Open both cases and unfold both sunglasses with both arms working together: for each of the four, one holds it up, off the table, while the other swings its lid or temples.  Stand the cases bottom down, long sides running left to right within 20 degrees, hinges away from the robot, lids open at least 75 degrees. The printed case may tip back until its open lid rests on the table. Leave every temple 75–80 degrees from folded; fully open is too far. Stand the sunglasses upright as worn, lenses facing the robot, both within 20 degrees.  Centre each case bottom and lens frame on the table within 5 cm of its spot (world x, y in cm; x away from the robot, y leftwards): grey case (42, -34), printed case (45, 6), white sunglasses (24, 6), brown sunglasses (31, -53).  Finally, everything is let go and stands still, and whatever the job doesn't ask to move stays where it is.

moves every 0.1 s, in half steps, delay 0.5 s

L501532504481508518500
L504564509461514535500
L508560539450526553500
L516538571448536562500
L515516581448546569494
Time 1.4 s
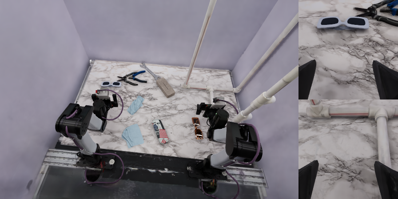C557 R591707378503520598600506496090 L435709395500515599600500501090

L518514571444550570494
L514516547439556570493
L511514536436560567500
L510508524437566564495
L510502517438570560500
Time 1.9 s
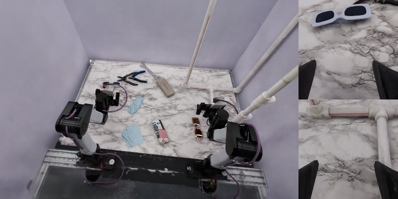C557 R591707378503520598600506496090 L437712405504535594596524487089

L509506507440574554495
L508508500441576550500
L508514494442580544495
L509516488444582538500
L512520493448580529495
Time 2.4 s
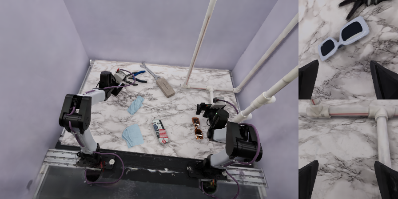C557 R591707378503520598600506496090 L441709418511560579575547454081

L513520497452576522500
L511518497463562515500
L508518494471548509500
L503514480479530502500
L501506480484518498500
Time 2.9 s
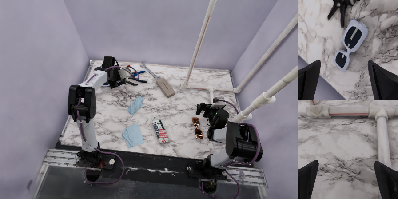C557 R591707378503520598600506496090 L445707425519583553532546417075

L498500483489510495500
L499498489493506494500
L498498493495504495500
L497500495495504495500
L499500496495502495500
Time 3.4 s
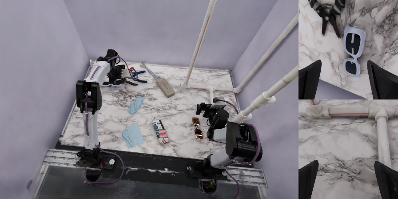C557 R591707378503520598600506496090 L448710428522592533501533406073

hold
hold
L503500497
hold
hold
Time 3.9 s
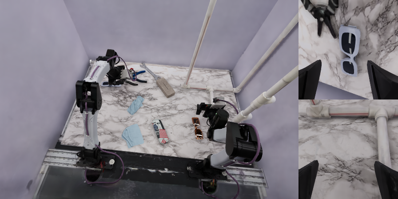C557 R591707378503520598600506496090 L447710426524593529498531405073

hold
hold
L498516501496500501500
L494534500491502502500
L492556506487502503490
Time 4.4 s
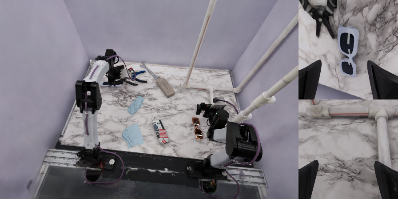C557 R591707378503520598600506496090 L447710426526593528498529404073

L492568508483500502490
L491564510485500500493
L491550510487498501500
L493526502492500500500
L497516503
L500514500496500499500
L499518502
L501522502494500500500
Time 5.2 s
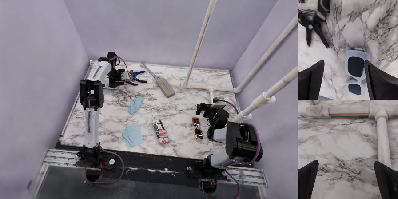C557 R591707378503520598600506496090 L447720428525595521497522402064

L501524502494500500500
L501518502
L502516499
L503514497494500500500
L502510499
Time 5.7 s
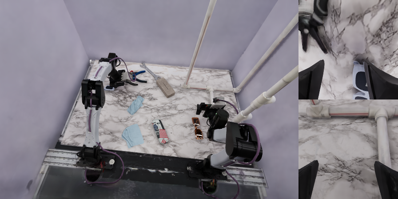C557 R591707378503520598600506496090 L447724429525595518497520402064

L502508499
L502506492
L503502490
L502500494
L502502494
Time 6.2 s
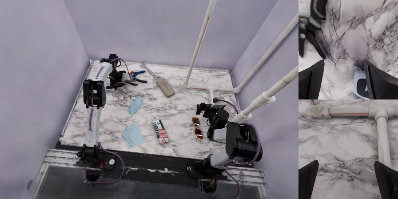C557 R591707378503520598600506496090 L447727430525595517497518402064

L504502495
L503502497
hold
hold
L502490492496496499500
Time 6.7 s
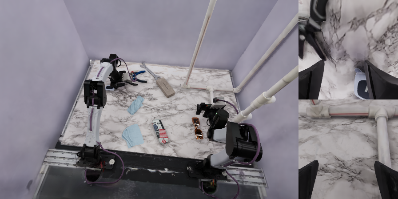C557 R591707378503520598600506496090 L447728430525596515497516401064

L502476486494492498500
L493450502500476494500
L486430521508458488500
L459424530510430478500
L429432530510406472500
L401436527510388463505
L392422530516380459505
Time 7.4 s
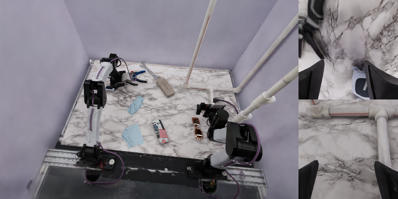C557 R591707378503520598600506496090 L447727429525596514499515401064

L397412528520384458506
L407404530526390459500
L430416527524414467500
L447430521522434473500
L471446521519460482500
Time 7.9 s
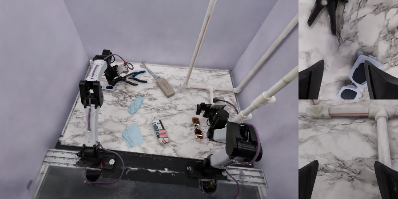C557 R591707378503520598600506496090 L437721432526593524542512410066

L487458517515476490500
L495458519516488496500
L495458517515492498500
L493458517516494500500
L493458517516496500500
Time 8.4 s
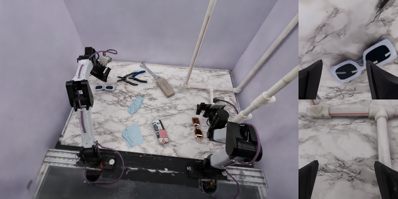C557 R591707378503520598600506496090 L420713434523588543585504447069

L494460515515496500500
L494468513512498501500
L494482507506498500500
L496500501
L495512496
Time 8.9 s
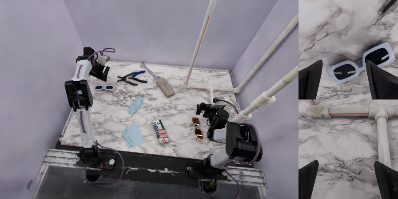C557 R591707378503520598600506496090 L420712434523586546588502453069

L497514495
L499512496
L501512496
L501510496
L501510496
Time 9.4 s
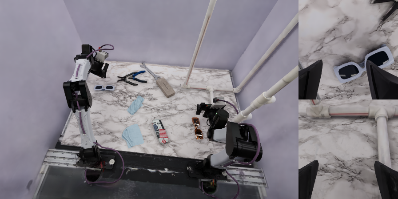C557 R591707378503520598600506496090 L419706437522583552589505454069

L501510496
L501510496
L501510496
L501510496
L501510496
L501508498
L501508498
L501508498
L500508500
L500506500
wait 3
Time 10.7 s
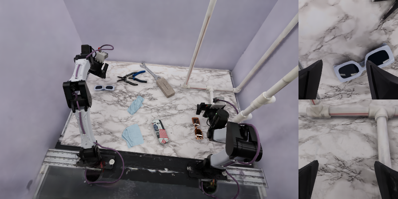C557 R591707378503520598600506496090 L419706436522583551589504455069

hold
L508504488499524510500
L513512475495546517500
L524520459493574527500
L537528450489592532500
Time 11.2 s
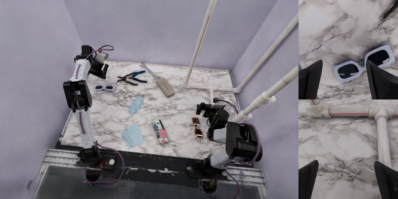C557 R591707378503520598600506496090 L419708436522584550589504455069

L546532446489606534500
L555534444488612536500
L558532447489612534500
L555526451490610535500
L548538459488592528500
L543554466485576525500
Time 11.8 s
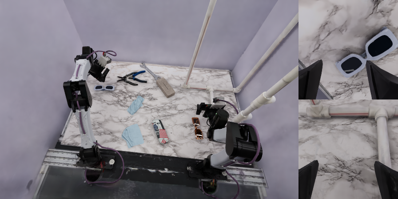C557 R591707378503520598600506496090 L420710431526588541572511431069

L531570477485550519500
L520576489484532514500
L509550498491518510500
L501528502496510507500
L498504506500506506500
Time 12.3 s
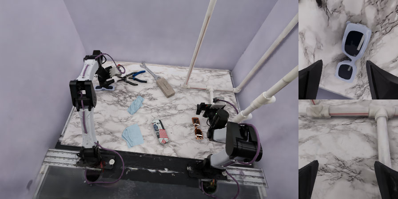C557 R591707378503520598600506496090 L432716423529594518517514402069

L500490506503506505500
L498488506503506505500
L499492504502506507500
L499492502500504506500
L499492502500504506500
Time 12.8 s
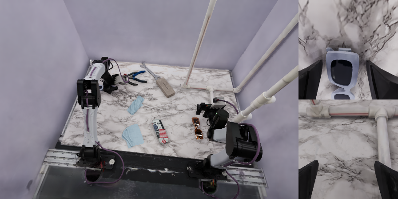C557 R591707378503520598600506496090 L436729420527596505501505400069

L500494500
L499498496
L500502494
L501502496
hold
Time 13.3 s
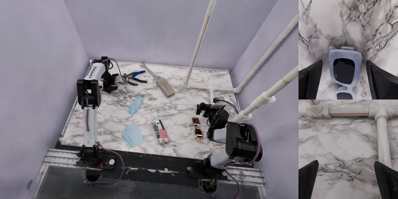C557 R591707378503520598600506496090 L436728421526596506500507400069

hold
hold
hold
hold
L500498500501500498460
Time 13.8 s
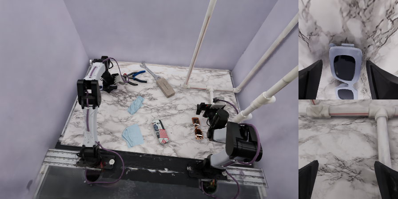C557 R591707378503520598600506496090 L435728421524597505498506400069

L500498500501500498460
L500498500501500498460
L502500501501500498460
L502500501501500498460
L502500501501500498460
R478524504482502522495 L504486487498500499490
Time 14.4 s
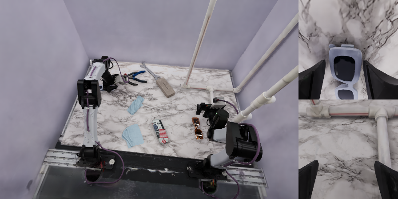C557 R591707378503520598600506496090 L435728421524597505498506400053

R458548509464502542495 L503472474494500498490
R415528537452500561483 L501438475500492500490
R386490566452500570486 L495404480506484500490
R363456570449504573477 L511376497523464500490
R353444553445508572486 L528360512537446502490
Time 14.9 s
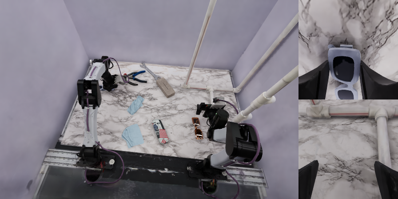C557 R591707377503520598600506495089 L435728421524597505498506400045

R352448519433514569477 L567368514549426495490
R352448497429518563486 L598384521557412489490
R354446472424520556476 L618402516562404471490
R358448459422524549485 L619408520566398458490
R364448438422526541476 L612408516568398442490
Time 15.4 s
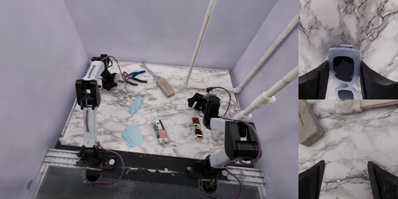C557 R571705389486540591593537498064 L436720418524597508505507400045

R371446425422530535486 L607398517569400430490
R376438414428528528480 L603392512566406417490
R381428413436526522489 L604386506565414406490
R410440428450522515485 L597384495562422395490
R435452441462518508493 L594382484558428387490
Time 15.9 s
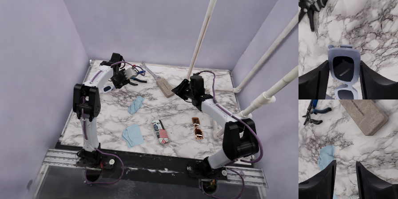C557 R539689392469559574574564479030 L457706414520590539545526415045

R478484461473516501500 L585378476554436380490
R503500482482516497500 L578370472551442375490
R514504494489512495500 L566366462544452369490
R513502499495510496500 L554364455541458366490
R510498501497508497500 L540372445534466370490
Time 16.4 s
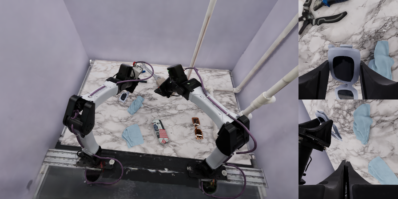C557 R511673379460574555560566455001 L476697406527567570586516452045

R508496502499506496500 L528380435530474377490
R507494504 L515396444524480399490
R505492504 L506412456520486418490
R503494503 L497420482518486441490
L490434497516488459490
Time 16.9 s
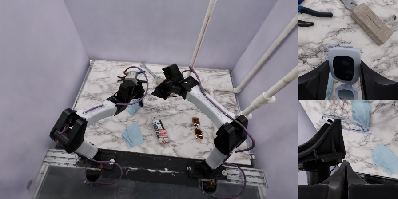C557 R509673375462578549558562446000 L489688393536535586591467475045

L488442507514488471490
L488448505515490477490
L488452505514492479490
L489454503514492481490
L489458503513492483490
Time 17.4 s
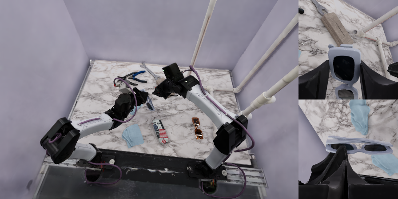C557 R510672376465579550557560444000 L494681382541515590571433479045

L493466502510494486490
L497478503507498491490
L499492502
hold
L502504499
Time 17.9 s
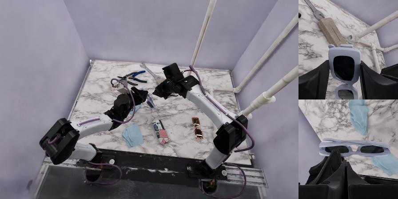C557 R510672376465579550557560444000 L493677382539509592567429479045

L502506499
L500506500
L500506500
L500506500
L500506500
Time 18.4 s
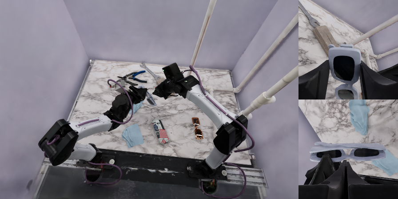C557 R510672376465579550557560444000 L492674383537504593564426477045

L500506500
L500506500
L500506500
L500506500
L500506500
L500506500
L499504502
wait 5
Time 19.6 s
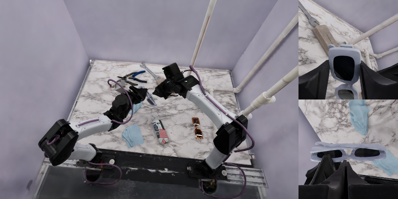C557 R510672376465579550557560444000 L492674383538504592564426477045

R487512503501500502500
R474522505505498504500
R476522506
R476538504
R482548503
R488552505495502495500
R489552503495502495500
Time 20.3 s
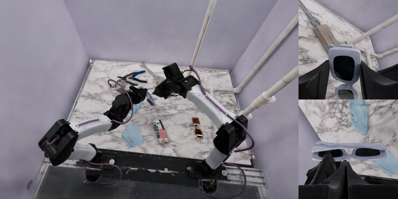C557 R510672376465578551557561445000 L492674383538505592564427478045

R493548504495502495500
R495544503497502495500
R498540501497504495500
R498542501495504495500
R498542501495504495500
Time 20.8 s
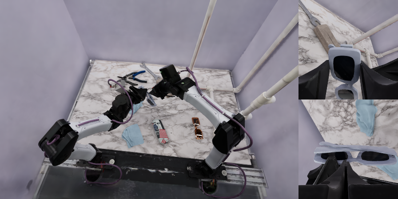C557 R505675378462577552557564448000 L492675383538505592564427478045

R501540502495504495500
R504534501495504495500
R505532497495504495500
R507530498495504495500
R507530498495504495500
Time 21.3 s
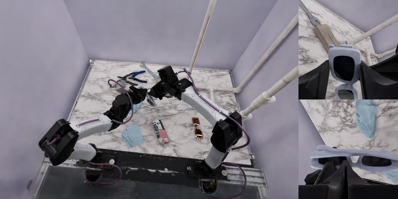C557 R503677379462576552557564448000 L492675383538505592564427478045

R507530498495504495500
R505528497495502495500
R505520497
R502510499 L500496500
R502506499 L500492500
R502504499 L500492500
R502504499 L500490500
